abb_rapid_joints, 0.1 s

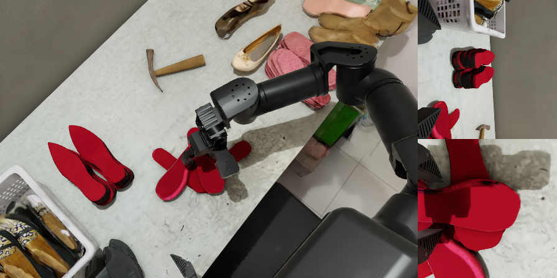R joints -55 -43 78 -101 27 -10 76, 383 -71 18, 1 14 -99, 34 93 13, 72. L joints 72 8 10 -142 10 -8 -7, 261 232 145, 94 -15 -29, -15 -99 2, 108. Camera 235 46 958, 18 -18 -97, -72 -69 0
T_ROB_R: MoveAbsJ [-55.1,-42.6,78.5,-101.5,26.7,-10.3,76.3], vmax, fine, tool0;
T_ROB_R: g_MoveTo 71.8;
T_ROB_L: MoveAbsJ [71.5,8.5,9.6,-141.9,10.3,-7.8,-7.2], vmax, fine, tool0;
T_ROB_L: g_MoveTo 107.8;

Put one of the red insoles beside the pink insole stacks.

T_ROB_R: g_MoveTo 41.4;
